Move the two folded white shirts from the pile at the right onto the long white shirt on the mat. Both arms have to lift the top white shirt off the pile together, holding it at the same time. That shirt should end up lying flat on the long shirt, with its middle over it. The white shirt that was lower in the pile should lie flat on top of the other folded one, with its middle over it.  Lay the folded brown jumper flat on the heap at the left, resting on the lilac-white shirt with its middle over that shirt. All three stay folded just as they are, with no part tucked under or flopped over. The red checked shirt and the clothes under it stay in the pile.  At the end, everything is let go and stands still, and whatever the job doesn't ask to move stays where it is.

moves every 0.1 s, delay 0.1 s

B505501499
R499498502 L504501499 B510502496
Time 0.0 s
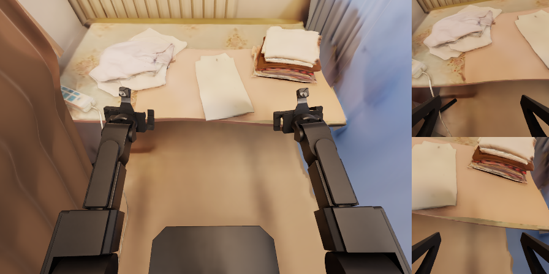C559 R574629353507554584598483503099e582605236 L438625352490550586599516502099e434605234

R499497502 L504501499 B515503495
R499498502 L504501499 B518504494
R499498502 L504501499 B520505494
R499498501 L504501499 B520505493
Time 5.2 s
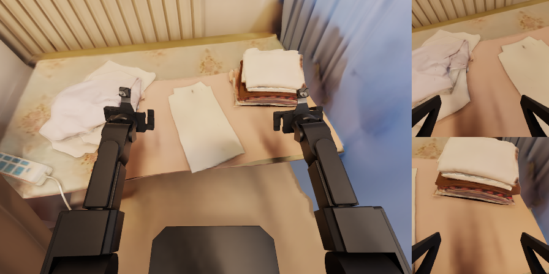C559 R573629354508554584598483502099e581605237 L437625354491550586599516502099e432605236

B520505493
B520505493
B519505493
B519505493
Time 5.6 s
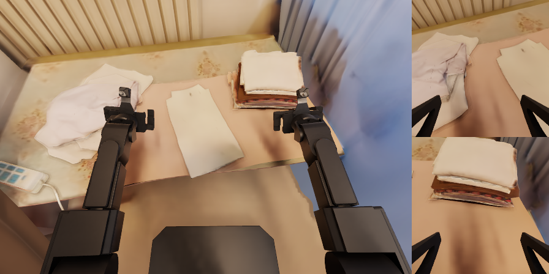C559 R575629356508554584598483501099e582605238 L439625357491550586599516501099e433605238

B519505493
B520505493
B520505493
B520505494
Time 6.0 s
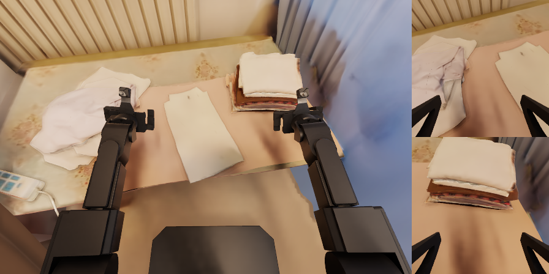C560 R573632350508554584598483502099e580608233 L437629351491550586599516501099e432609232

B520505493
B520505493
B520505493
B520504493
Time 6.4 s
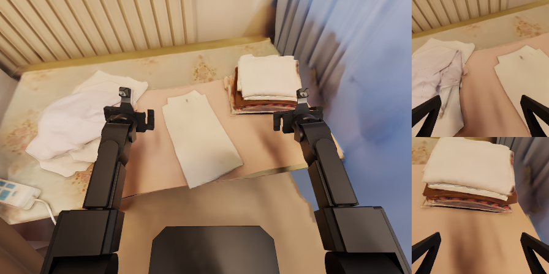C559 R573627354508554584598483502099e581603236 L437623353490550586599516502099e432603235

B520504493
B520504493
B520504493
B520504493
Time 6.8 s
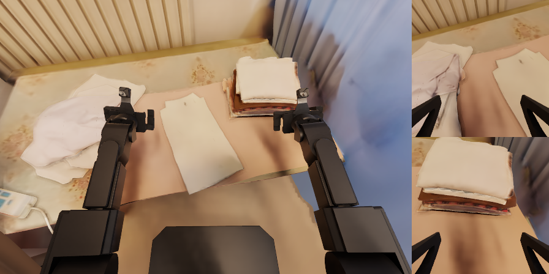C560 R573629352508554584598483501099e581605234 L437625352491550586599516501099e432605234

B520504493
B520504493
B520503494
B520503493
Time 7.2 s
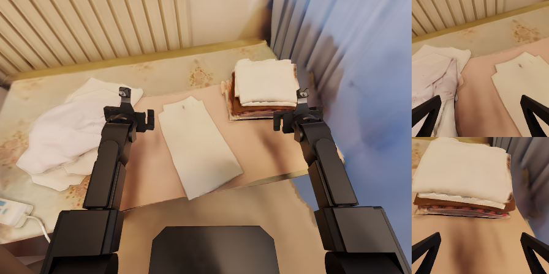C559 R575628353508554584598483502099e582604236 L439624354491550586599516501099e434605236

B520503493
B520503493
B521503493
B521503493
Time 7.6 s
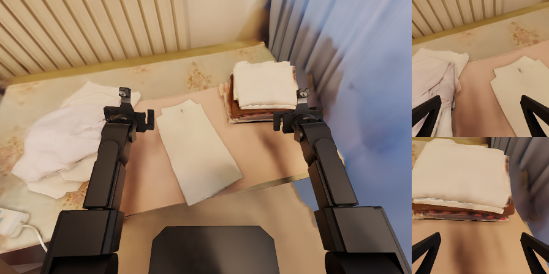C560 R576632351508554584598483501099e583608233 L440628352491550586599516501099e434608233

B521503493
B521503493
B520503493
B520503493
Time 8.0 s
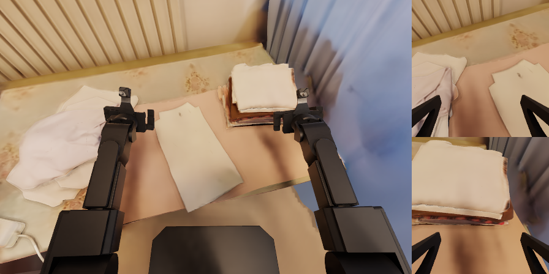C559 R575630352508554584598483502099e582605235 L439626352491550586599516501099e433606234

B520503493
B520503494
B520503494
B520503493
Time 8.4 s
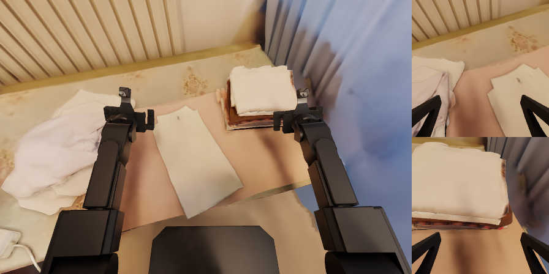C559 R574629351508554584598483502099e582605234 L438625352491550586599516501099e433605233

B520503493
B521503493
B521503493
B521503493
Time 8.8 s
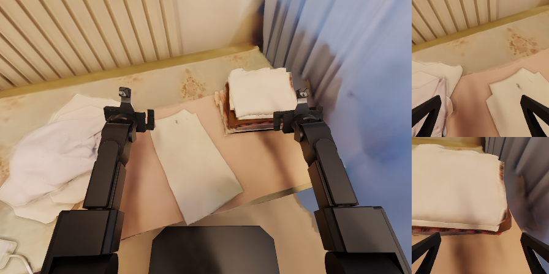C559 R575626355508554584598483502099e582602237 L439623355491550586599516502099e434603236

B521503493
B520503493
B520503493
B520503493
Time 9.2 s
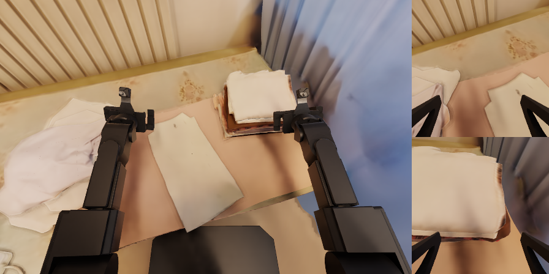C559 R574627352508554584598483501099e581603234 L438624352491550586599516501099e433604234

B520503493
B520503493
B520503494
B521503494
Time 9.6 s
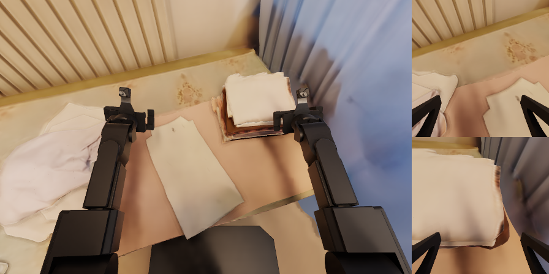C561 R573631350508554584598483501099e580607233 L437627351491550586599516501099e431607232

B521503493
B521503493
B521503493
B520503493
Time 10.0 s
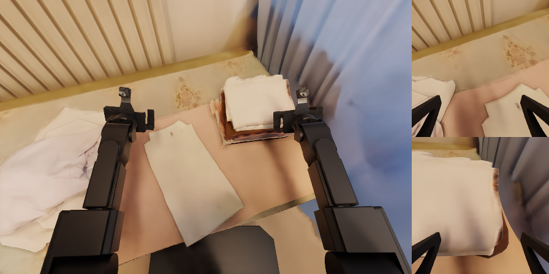C560 R572626352508554584598483502099e580602234 L436622352491550586599516501099e431603233

B520503493
B520503493
B520503493
B520503493
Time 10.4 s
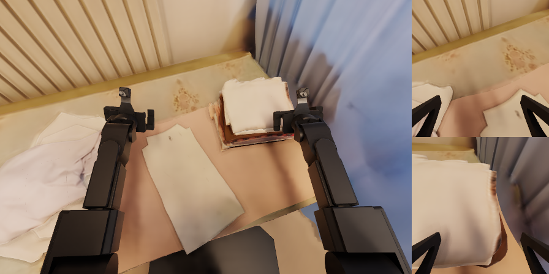C559 R577631355509554584598483501099e584607238 L441627357491550586599516501099e435608238

B521503493
B521503493
B521503493
B516502495
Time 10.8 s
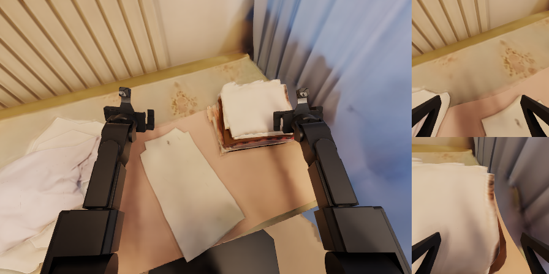C559 R573630351509554584598483501099e579606234 L437626353492550586599516500099e430606234

B510501498
B506501499
hold
hold
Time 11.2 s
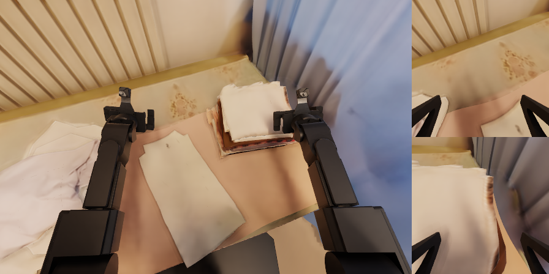C559 R573630351508554584598483501099e580606234 L437626352491550586599516501099e431606233

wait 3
R500499501498499503490 L511500501498500496490
R501499502496499506490 L521500502495500492490
R505496505495499508479 L534499504494500488478
R509493508494499510484 L543493508494501486484
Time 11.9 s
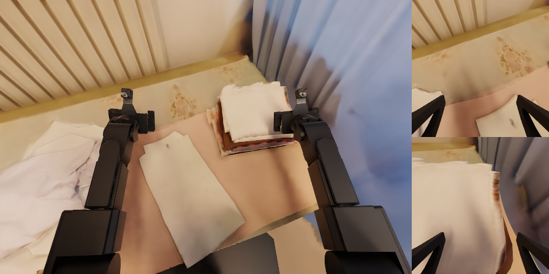C559 R571631350503559581599490504085e580606234 L441629351494557582600510500085e433607234

R511494506496500505492 L531490508497501490492
R513496505496500505485 L529490508498500490485
R509500503493499509485 L534495506495500488485
R512498505496500505493 L531493507497500490492
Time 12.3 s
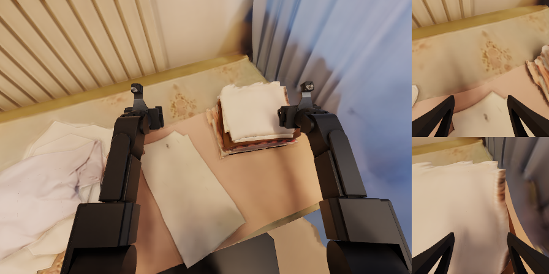C559 R571630352493565576600503507060e582605237 L452629352503564577600495500061e440608238

R513495507497500505488 L531494508496500490488
R509500504494499508487 L534499506493500488487
R512500505495500505493 L532498507496501490493e510498514
R513499506495500506490 L533498506496501490489e508497514
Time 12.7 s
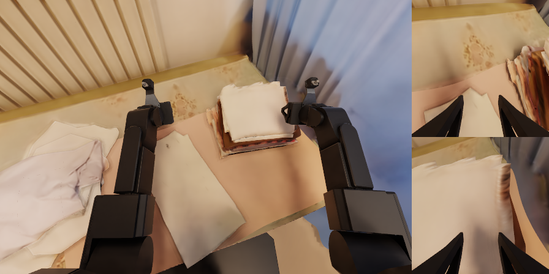C559 R572630353484569571599514509043e583604241 L465628353513568572598479501043e448608242

R510500504494499509490 L534501504493502490489
R512501505495500506494 L527500506494501491494
R512501505495500505492 L534498507495500490493
R510502504494499508492 L539501505494500488493e512495516
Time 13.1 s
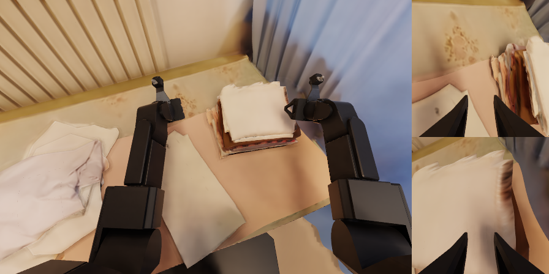C559 R572630354475572565596525510030e585602245 L475629354522571566595468503030e451607246

R511502505495500506500 L536501505495501490495e505495515
R513503505495501506500 L533502505495503494495
R510504504494499508500 L534502506493501490495
R511504504494500506500 L536501505494501490500
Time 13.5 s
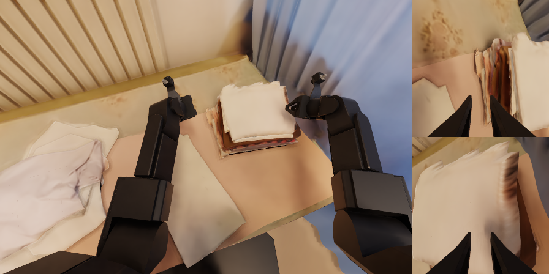C559 R573631355465573559593537510024e586601249 L486631355532573560589455506021e455606251

R513503505495501506495 L538501505495501490500e508494516
R510503504495500507495 L531503504494500490500e501494516
R510505503495500505500 L527504504496502496500
R511504503496500504500 L519502505497500495500
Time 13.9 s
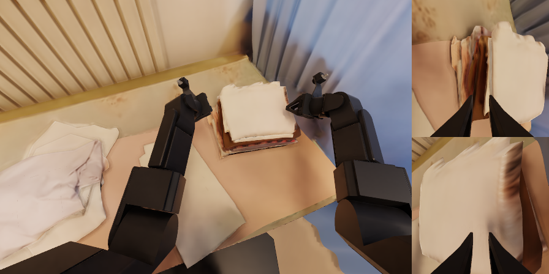C559 R574632356457573553588546509019e588599253 L500632356543572554582444510020e459604255

R509502502498501503500 L513501503498500497500e496496510
R510501502498501502500 L516498503498501496500e495495511
R508500502498501502500 L514498503499503499500
R509500503498501502500 L505501505499500499500
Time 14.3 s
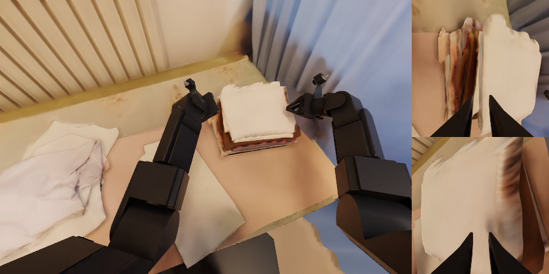C559 R574634357453573550586550508019e588598255 L507632356548571551578439512020e460603258

R508499503 L505502503499500498500
R509500502499501502500 L508500503498500497500e491495511
R508500501 L508499504e489494513
R509500502498501501500 L505499505500502502500
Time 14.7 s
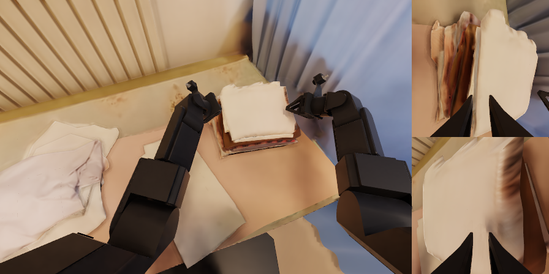C559 R574634357451572549585553507019e589597256 L511633356551570550575435514020e460602260

R509499502 L499501504
R508497503 L498502503
R508498501 L498500503e494497505
R507499501 L498498503e493497505
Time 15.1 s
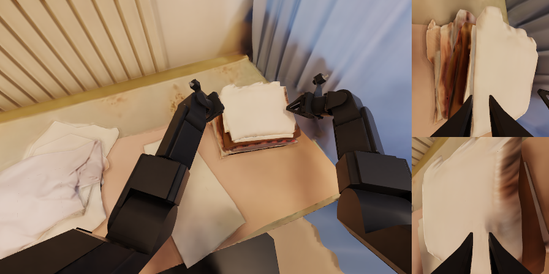C559 R575634358451573548584553507019e589597257 L512634357552570549575435515020e458602262

R507499501 L496498504
R506498501 L494498505
R503497501 L495498504
R501498501 L496499503
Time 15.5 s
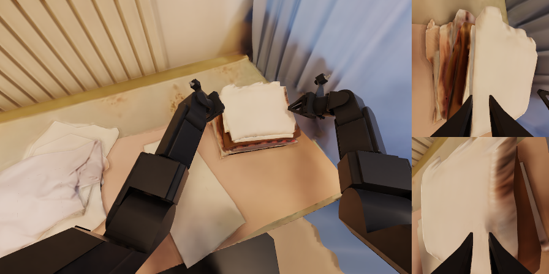C559 R576635358451573548585553506019e590596257 L512633357551570549575435514020e458601263

hold
hold
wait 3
R509507502502500500500 L505507505500502499500
R515512504504500499500 L510513509500503499500
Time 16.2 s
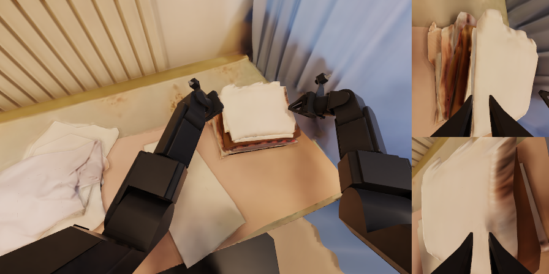C559 R576634358451572549584553507019e590596257 L512633358552570549575435513020e457601264

R517516501 L507515507
R511516499499501499500 L509513504498502500500e498492514
R504514501500500499500 L513511503e497492514
R504513500500500498500 L507510505500503502500
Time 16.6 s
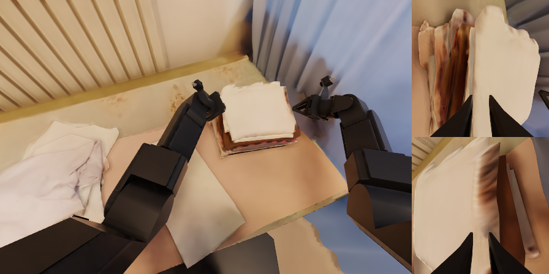C559 R582638360451570553585553508019e593594258 L515638361554570548575434512020e457598268

R505511500 L503509504
R503510499 L501509502
R499509500 L504507501
R497510500 L507504502
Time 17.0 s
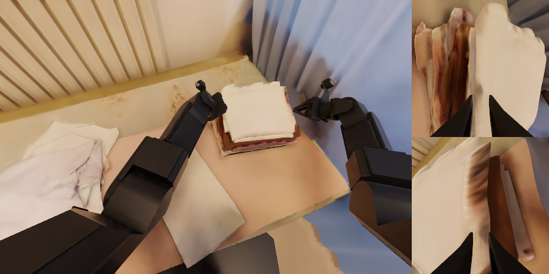C559 R584641361452569554585552507019e594593259 L516641363553570547576436511020e456596272

R495511499 L509504502e499493510
R496510498 L510503501e498493510
R496507498499498499481 L504503500501503503480
R497505499500498499481 L497502500500501501480
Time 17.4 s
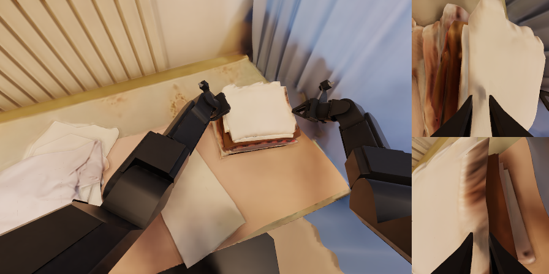C559 R584643361452570554585552507014e594592260 L519642364554570547575435510014e456594275

R495504498499499499492 L499501499499501500492
R496504498499499499492 L500501498499500500492
R495502498500498499492 L500501499500500500492
R496503498
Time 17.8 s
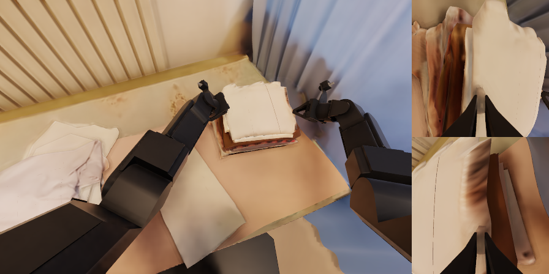C559 R584643361452569554585553508009e595592261 L518642364554570547575435510009e456594276

R496503498 L500502498
R497502498 L500501498
R497502499
R497500499
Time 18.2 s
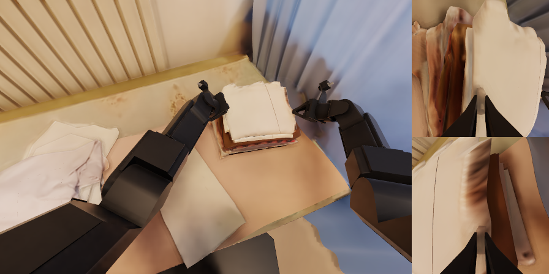C559 R584643361453570554585552508009e595592261 L518642364554570547576435510009e456594276

R498501499
hold
hold
R498501499
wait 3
R500487500 L501487499
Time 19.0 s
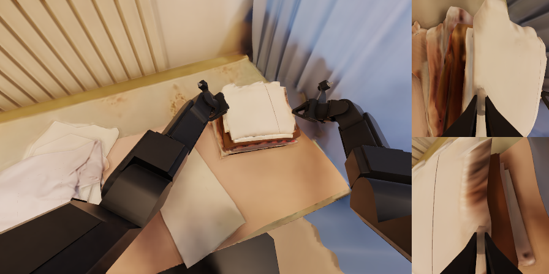C559 R584643361452570554585552509009e595592261 L518642364554570547576435510009e456594275

R499475500 L502474499
R499461501 L502458502
R499455501503502501492 L501450503
R487463495504501501492 L490461494503500500492
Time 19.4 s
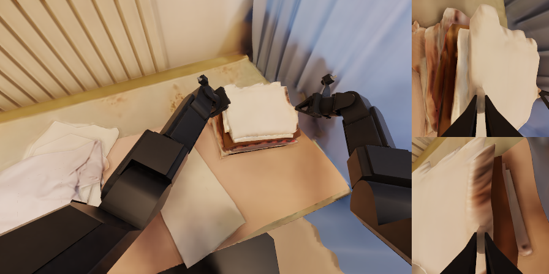C559 R584635360453573550586550508009e594593259 L519634363554571545575435512009e455595274

R477473489505500501492 L477474485503498500492e473508486
R475482485503499502492 L471488481502498501492e470509482
R475489483502499502492 L470494479502499502492
R476489485503500502492 L474493479502498500492
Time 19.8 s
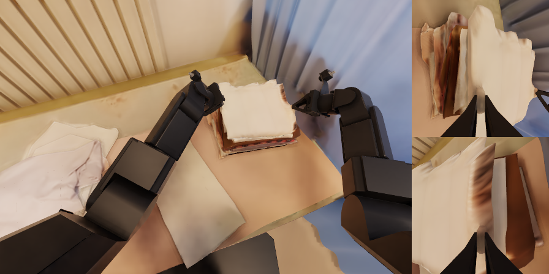C559 R576629358452573548586550512009e592598256 L512626359552571547575435514009e450597270

R474493482503500502492 L471495477502498500492
R480495487503500502492 L478499483
R481493489503500501492 L477499483501498500492
R479493487502500501492e495505484 L475496481501497500492
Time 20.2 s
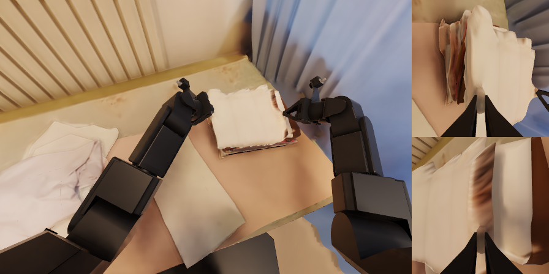C559 R567629350449572548585551514009e587602249 L504626350551571549575436514009e442601261

R472491484503499501492e492506482 L467498476501497500492
R479495487 L476501482
R480493488503500502492 L477499483501498500492
R477494485502499501492 L475495481501497499492
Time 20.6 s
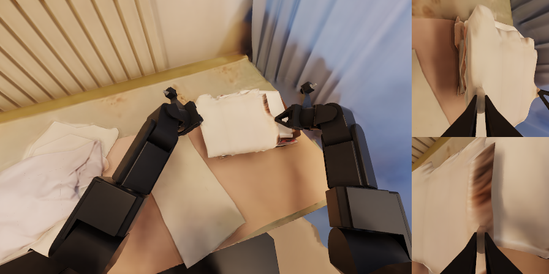C559 R559629344449572547585550516009e585604243 L495626342550571550575436516009e436603251

R471494482 L468498475500497500492
R478496487 L476501482
R479493488502500502492e495503487 L478498483501498500492
R479493486502499501492e496502486 L475496481501497499492
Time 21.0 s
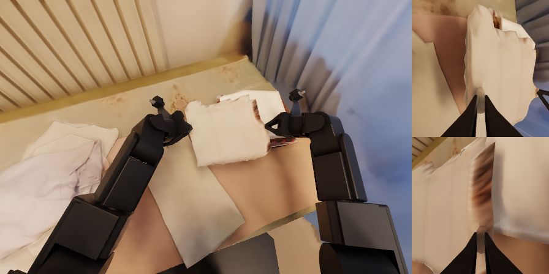C559 R549630338447572545584551518009e580607238 L486627334548571551575436518009e430604242

R474493482503498501492 L468499474500497500492
R483495487 L476501482
R478494487 L478498484501498500492
R477494486502500501492 L475496482502497499492
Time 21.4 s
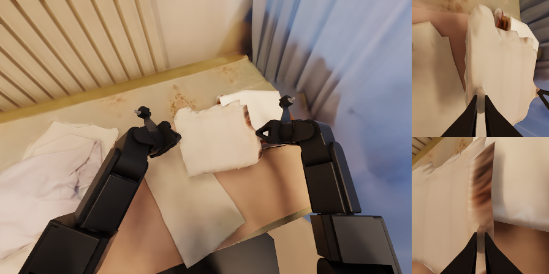C559 R541630331446572544584550521009e578608233 L478627325547571552574436520009e424603231

R471493482502499502492e488503484 L467499475501497500492
R480495486 L475501482
R481493488502500501492 L477498483500498501492e492495475
R478493486502500501492 L475496482501497500492e492494471
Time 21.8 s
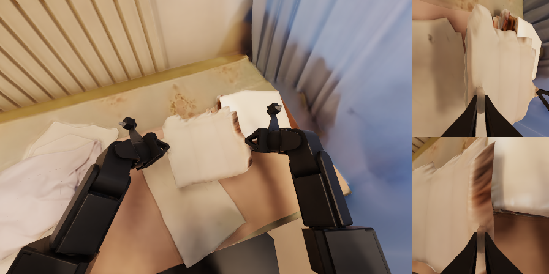C559 R532631325445572542584550523009e574609227 L469628317546571554573435522009e419601220

R470494481502499503492 L468499475500496500492
R479496486 L476501481
R481495488501500502492 L476500484501498501492
R479496487e495500490 L474499482502497500492
